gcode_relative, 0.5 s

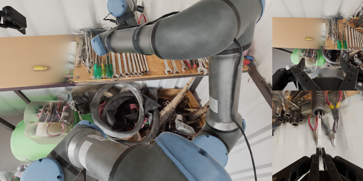R 784 -132 246, 78 -39 -49, 45 89 2, 8. L 372 311 428, 49 0 -87, 2 -100 1, 88. Camera -60 34 757, 51 -15 -85, -16 -98 7

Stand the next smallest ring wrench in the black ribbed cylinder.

T1 G91 G1 X0.2 Y-0.3 Z-19.8 A-0.4 B0.4 C0.1 S0.0
